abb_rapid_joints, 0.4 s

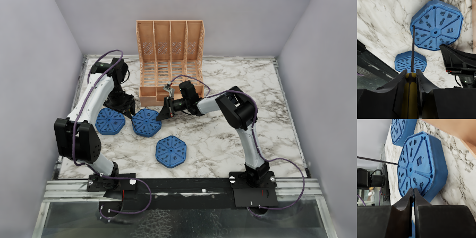R joints 37 129 70 28 -52 37, 299 110 44, -6 95 -31, 48 -25 -84, 0. L joints -12 88 82 -84 2 -75, 240 220 178, -1 -3 -100, 89 -45 0, 17. Camera -217 57 967, 48 -4 -88, -3 -100 3
T_ROB_R: MoveAbsJ [37.5,128.9,70.3,27.8,-52.3,36.6], vmax, fine, tool0;
T_ROB_R: g_MoveTo 0.0;
T_ROB_L: MoveAbsJ [-12.1,87.5,81.9,-84.0,2.0,-75.0], vmax, fine, tool0;
T_ROB_L: g_MoveTo 17.0;

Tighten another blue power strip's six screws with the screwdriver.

T_ROB_R: MoveAbsJ [37.6,129.2,70.3,26.0,-51.2,35.6], vmax, fine, tool0;
T_ROB_L: MoveAbsJ [-11.8,86.4,81.8,-84.2,3.3,-75.1], vmax, fine, tool0;
T_ROB_L: g_MoveTo 0.4;
